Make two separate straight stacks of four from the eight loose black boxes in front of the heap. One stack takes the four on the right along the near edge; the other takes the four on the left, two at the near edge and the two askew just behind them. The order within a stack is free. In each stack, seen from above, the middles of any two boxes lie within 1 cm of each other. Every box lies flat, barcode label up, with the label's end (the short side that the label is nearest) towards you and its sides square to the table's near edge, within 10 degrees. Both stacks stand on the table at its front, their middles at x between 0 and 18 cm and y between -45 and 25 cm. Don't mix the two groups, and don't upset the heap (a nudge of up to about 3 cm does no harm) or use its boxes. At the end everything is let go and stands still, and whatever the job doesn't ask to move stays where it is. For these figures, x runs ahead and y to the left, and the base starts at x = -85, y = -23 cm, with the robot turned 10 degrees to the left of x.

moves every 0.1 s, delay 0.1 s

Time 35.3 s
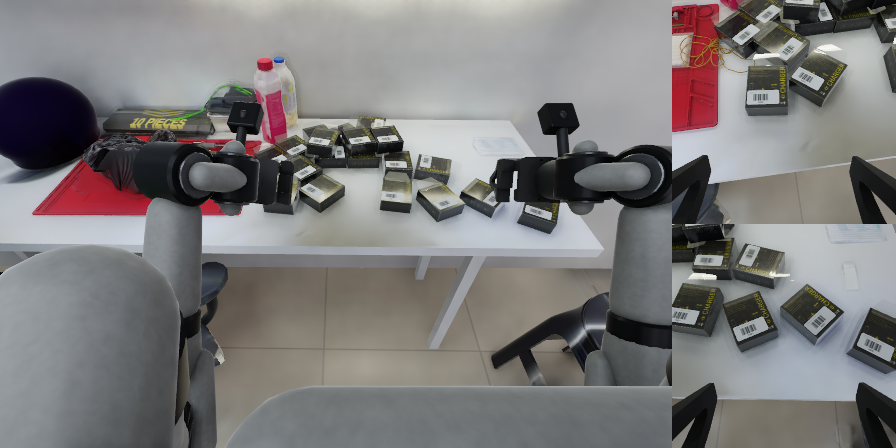C546 R580591367500564577600500501090e581600268 L469591367511563576599500485089e454601270

B519502501
B519503501
B519503501
B520503501
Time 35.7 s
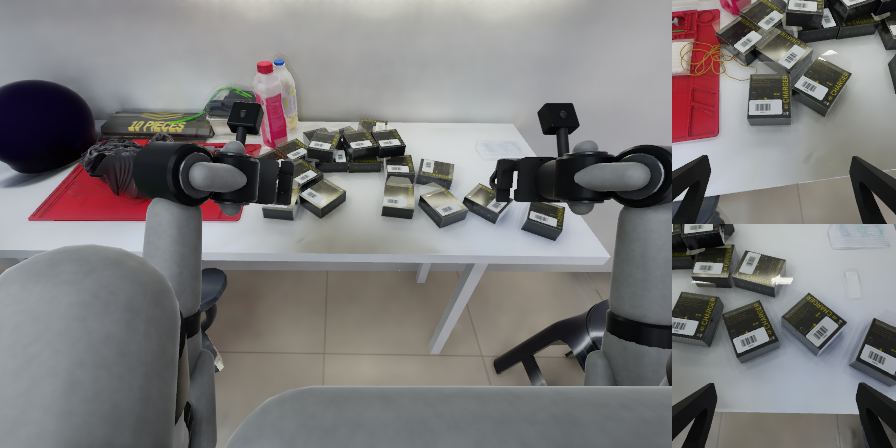C546 R582596370500564577600500500090e583605270 L471596370512563576599500484089e456606272

B520503501
B520502501
B514502501
B509502501
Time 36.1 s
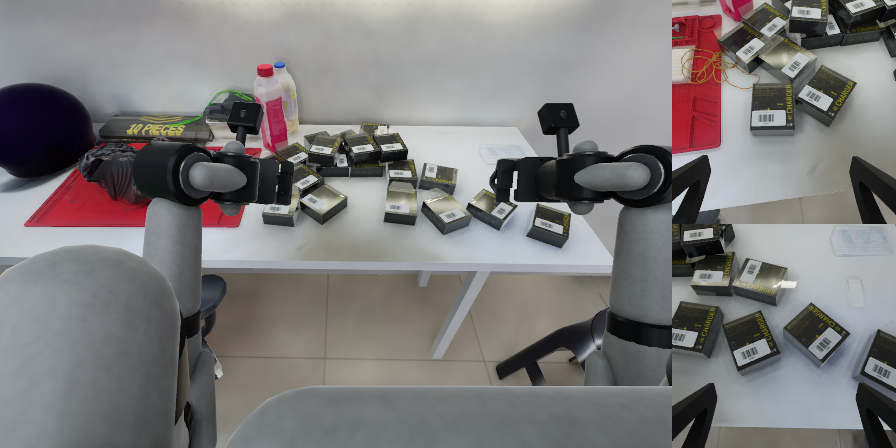C546 R580591367500564577600500501090e581601267 L469592367511563576599500485089e454602269

hold
hold
hold
hold
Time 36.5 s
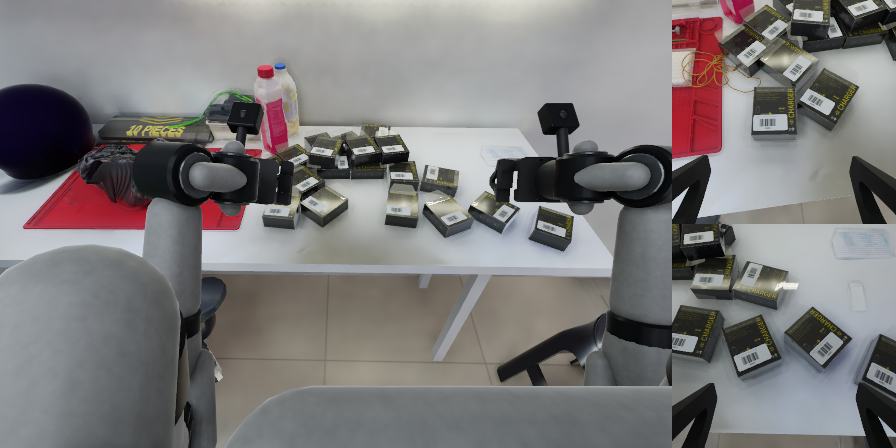C546 R580591366500564577600500501090e582601267 L469592366511563576599500485089e454601269

R495499510499498500500 L509499512499504500500
R489499520499495500500 L519499523499508501500
R488496523500494500500 L520496527500509501500
R490499522499494499500 L518496527500509501500
R489506523499494499500e505489514 L520501528499509501500e494482522
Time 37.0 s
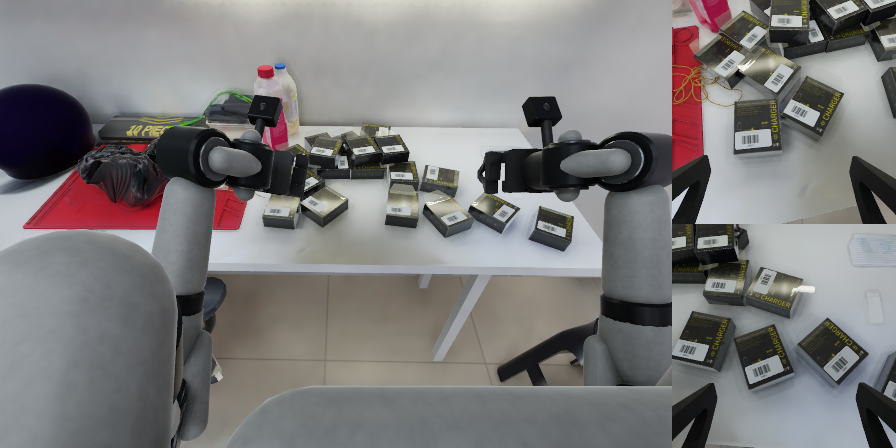C546 R576592373495565576600501507090e583598271 L476593374518565574597500476089e451597275

R488509524499493499500e504489513 L521501529499510501500e496480523
R490514520499493499500 L520507527499510500500
R493519516499493499500 L518515525499510501500
R497524512498494498500 L513523521498510501500
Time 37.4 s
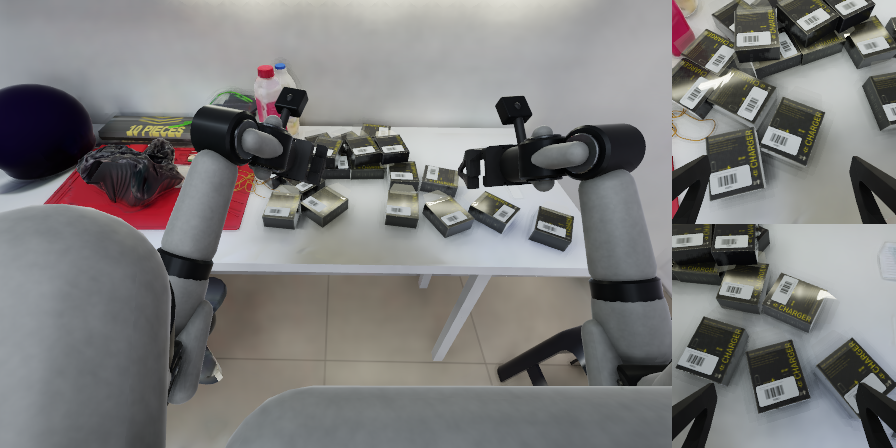C546 R571597382487566574599501516090e586594275 L486596385528566570593500463089e449590282

R497526510498493498500 L510527517498510501500
R496525509498493499500 L508527516499509501500
R499526509498494499500 L508529514499510501500
R500515505499496499500 L504517509499506501500
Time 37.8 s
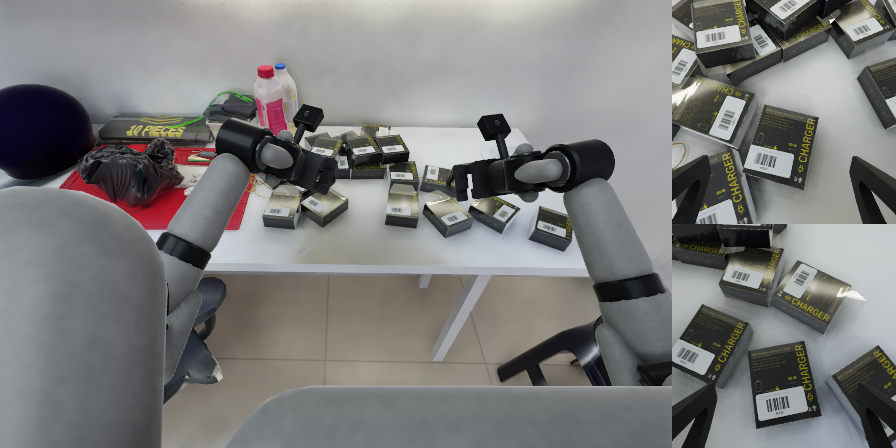C546 R568610386480568570596501526090e591591275 L492610392538568563586500448089e445583286

R500514505499496499500 L503516509499505501500
R498518508500494499500 L508521512500508501500
R497524508498494499500 L508527512499509501500
R500517504498496498500 L505518508499506500500
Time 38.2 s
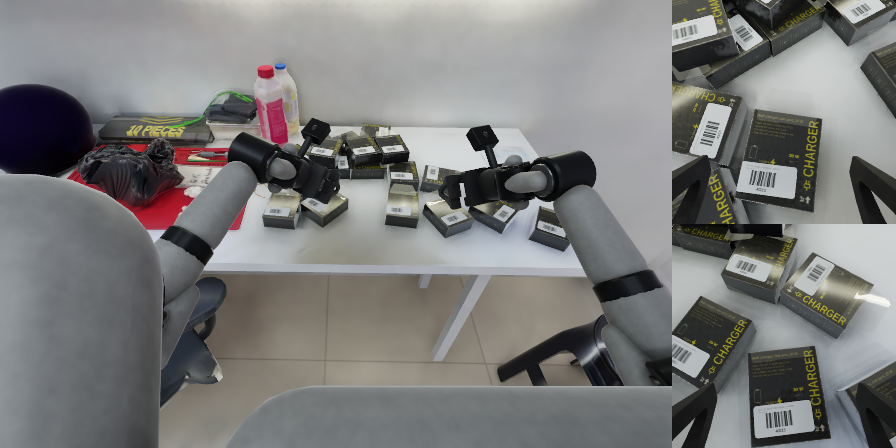C546 R566618389476569568594501533090e593588276 L493620396541570558581501441089e445580289

R500510505500497499500 L506510508499505500500
R500507506501496499500 L507508509500505500500
R501510504499497499500 L507509507500505500500
R501509502 L505508504499504499500
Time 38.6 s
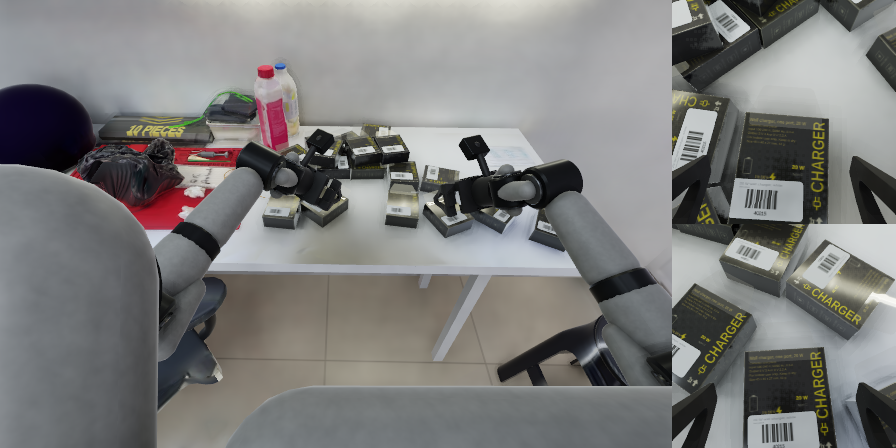C546 R566622390473570567593501537090e594587277 L495624398544570556578501437089e446578291

R501504503500498499500 L505506503499504499500
R499503502 L504504504500503500500
R499504502500498500500 L504504503
R501505502 L504504503500503500500
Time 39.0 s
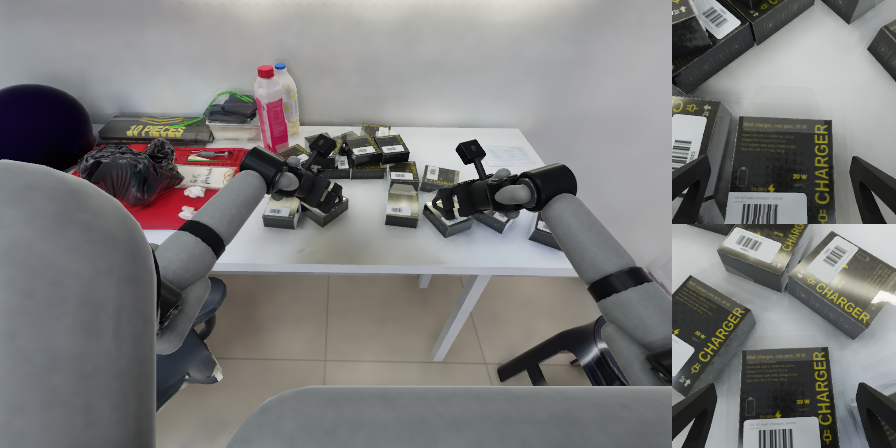C546 R565625391472570566592500538090e594586278 L496628400546571554575501434089e448577293

R500505502499498499500 L504504503499503499500
R499502501 L503502502
L503499502
R501498501 L501497502
